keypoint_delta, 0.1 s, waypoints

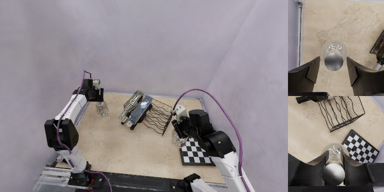R 201 565 310, -29 66 69, 81 -21 54, 29. L -339 668 601, 0 72 69, 100 0 0, 64. Camera 873, 2 72 70, 100 -3 0

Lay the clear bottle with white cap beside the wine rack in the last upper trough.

R500500500524494516476506484 L501513513495500501504500501
